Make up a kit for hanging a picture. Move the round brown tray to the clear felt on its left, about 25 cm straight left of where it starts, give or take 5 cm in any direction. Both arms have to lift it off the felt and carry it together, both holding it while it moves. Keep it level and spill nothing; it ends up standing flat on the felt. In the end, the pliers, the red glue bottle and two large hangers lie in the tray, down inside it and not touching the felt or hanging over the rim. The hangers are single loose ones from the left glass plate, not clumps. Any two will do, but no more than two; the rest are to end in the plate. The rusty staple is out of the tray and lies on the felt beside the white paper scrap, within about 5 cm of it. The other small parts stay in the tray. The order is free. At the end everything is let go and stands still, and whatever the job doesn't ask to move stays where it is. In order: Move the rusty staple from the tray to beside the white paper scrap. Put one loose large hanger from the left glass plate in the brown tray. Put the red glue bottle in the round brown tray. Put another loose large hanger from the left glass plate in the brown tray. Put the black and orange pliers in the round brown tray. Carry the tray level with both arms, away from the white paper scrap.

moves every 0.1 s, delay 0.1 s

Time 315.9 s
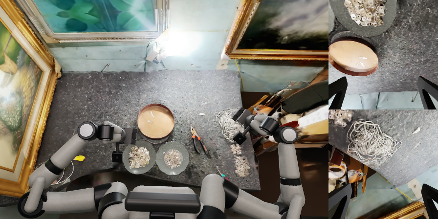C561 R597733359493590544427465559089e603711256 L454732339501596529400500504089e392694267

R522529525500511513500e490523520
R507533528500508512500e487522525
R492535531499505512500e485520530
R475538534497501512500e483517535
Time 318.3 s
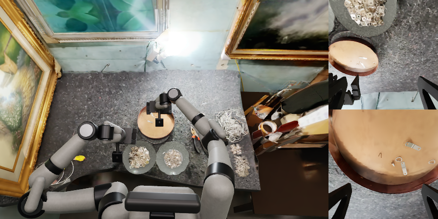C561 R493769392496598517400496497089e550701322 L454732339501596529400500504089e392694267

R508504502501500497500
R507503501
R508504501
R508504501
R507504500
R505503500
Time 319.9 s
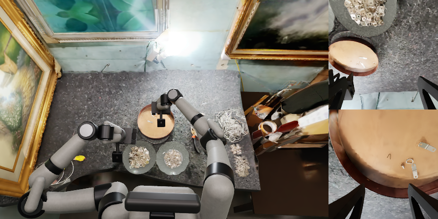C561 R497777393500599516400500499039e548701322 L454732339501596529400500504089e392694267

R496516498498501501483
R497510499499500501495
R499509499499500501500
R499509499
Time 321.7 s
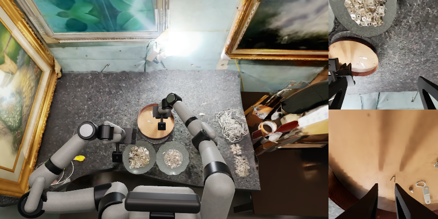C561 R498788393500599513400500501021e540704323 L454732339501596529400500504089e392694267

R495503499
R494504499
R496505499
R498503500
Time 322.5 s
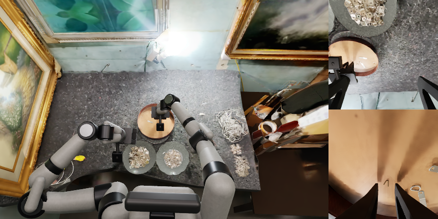C561 R496790393499599513400499501021e538705323 L454732339501596529400500504089e392694267

R499504500
hold
hold
hold
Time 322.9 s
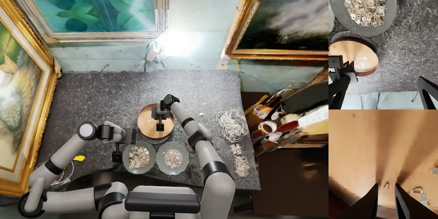C561 R495791393499599513400499501021e537705323 L454732339501596529400500504089e392694267

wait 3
R500500499500500500479
R500500499500500500479
R500500499499500500491
R500500500500500500495
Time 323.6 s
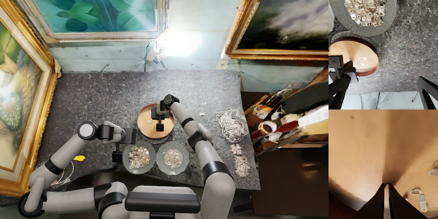C561 R495791393498599513400498501005e537705323 L454732339501596529400500504089e392694267

R502496500500500499495
R501490500500500499495
R501479503
R503472505
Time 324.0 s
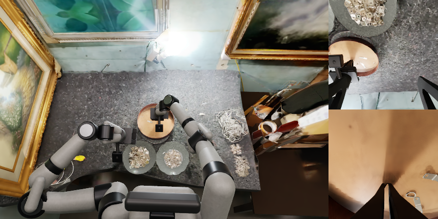C561 R494789390498599510400498500005e538705323 L454732339501596529400500504089e392694267

R503478507
R504491505
R503497503
R503499502
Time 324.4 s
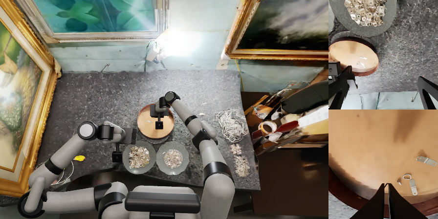C561 R494783392499599512400499500005e541703323 L454732339501596529400500504089e392694267

R500498502
R500497502
R500498502
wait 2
R511495502502500500495
R522491502504500500495
R535492503504501499495
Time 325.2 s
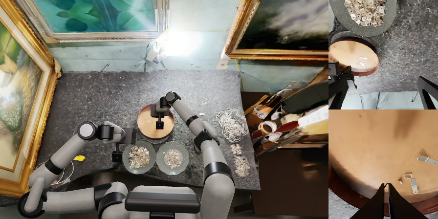C561 R496781392497599515400497500005e546703322 L454732339501596529400500504089e392694267

R542495504504502499495
R540497504505501499495
R536498503505501500495
R535500502505501500495
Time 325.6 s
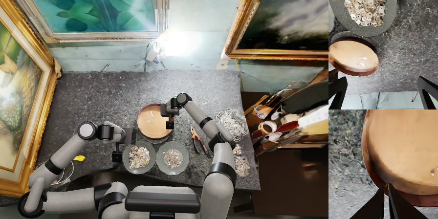C561 R512779393499598522400499502005e560703318 L454732339501596529400500504089e392694267

R536501502505501500495
R538503502505500499495
R538504501504500499495
R537503501504501500495
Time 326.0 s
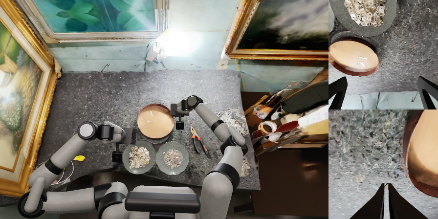C561 R526778394499596528400499502005e570702313 L454732339501596529400500504089e392694267

R536502502505501500495
R537502502505500499495
R537502501505500499495
R536503501505500500495
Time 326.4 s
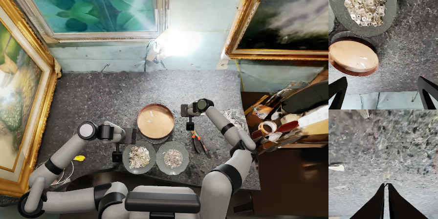C561 R540778395500593536400499503005e578700309 L454732339501596529400500504089e392694267

R535504501504500500495
R522503500
R515508500502500500495
R512511502
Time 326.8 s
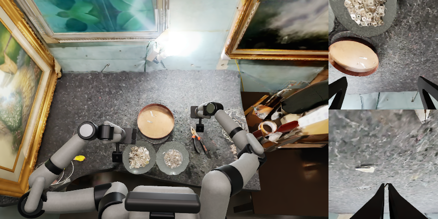C561 R551780395501592539400499504005e583700305 L454732339501596529400500504089e392694267

R513514500501500500495
R510508501
R504507502
R502508503
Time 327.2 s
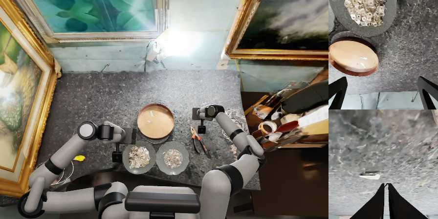C561 R553784395501592540400499503005e583701304 L454732339501596529400500504089e392694267

R503509501
R497507500
R498506502
R500506502
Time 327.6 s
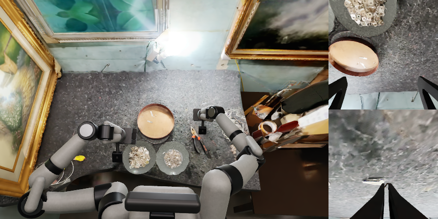C561 R554787395501592540400500504005e582703304 L454732339501596529400500504089e392694267

R500506501
R499506501
R500504501
R500501501501500501517
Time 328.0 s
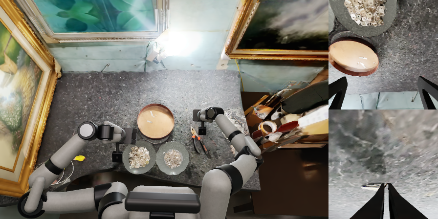C561 R554790394501592540400500504005e582704305 L454732339501596529400500504089e392694267

R500499502501500500517
R500500501501500500513
hold
hold
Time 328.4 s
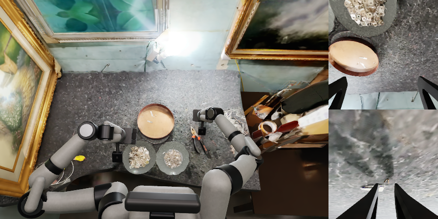C561 R554790395501591541400499504020e582704305 L454732339501596529400500504089e392694267

hold
hold
hold
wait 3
R500487500 L500511499498500500460
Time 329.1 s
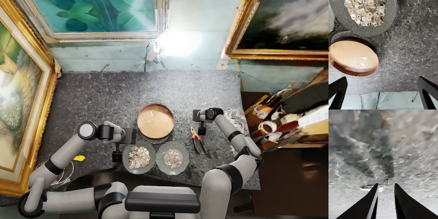C561 R554790395501591541400499504020e582703304 L454732339501596529400500504089e392694267

R500475500499499500500 L501523498497500500460
R505472491498496499518 L501532496495501500460
R510473484498494498518 L502533496494501500468
R514487471497494498510 L502534495494501500484
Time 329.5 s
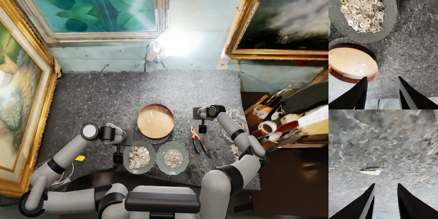C561 R554779393499591541400499499036e586699302 L454743338500597523400499505025e392695268

R515499464496493498500 L502533496495500500500
R515506460495493499500 L501534496494500499500
R516503462496493499500 L501533497494500499500e498493513
R516502463497493498500 L500532499495500500500e498491515
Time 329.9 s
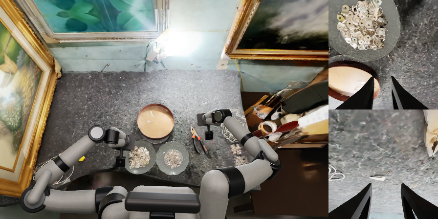C561 R557778379495593537401500488037e593692294 L454759335501599512400500505021e392695272

R517503463497494498500 L503524502498502501500
R516503463497493499500 L502526502498501501500
R516503463496493498500 L500534497495500500500
R516503463496494498500 L500535496494500499500e503489523
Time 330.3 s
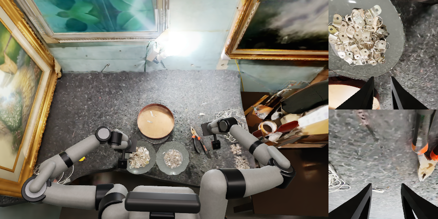C561 R562778365493594534403501477037e598685286 L455769335500600509400499508021e393692279

R514502463497493499500 L500534497494500500500e505485527
R515501463497493498500 L500526502497501501500
R516502463497494498500 L501525504498501501500
R515502463497494499500 L500519498e507490519
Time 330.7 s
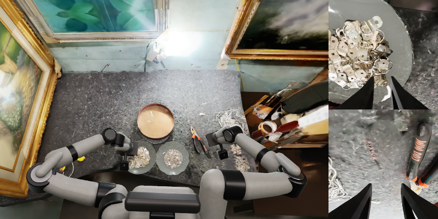C561 R566778351491595530406501467037e601679278 L455782335500600502400499508021e395689287

R515501464497493499500 L501508497e505485515
R515502462496493498500 L501497503
R514502463496494498500 L501495506
R514502463497494499500 Le503488508
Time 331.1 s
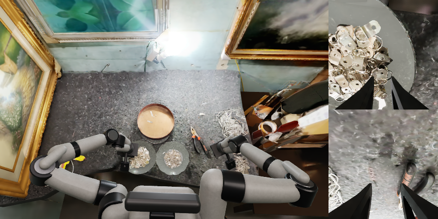C561 R571779337490596525410502457037e602672271 L454784334499600500400499507021e397685291

R514501463497493499500 Le504485510
R515502461496494499500 L500498502
R514501462497494499500 L500499503
R513501462497493499500
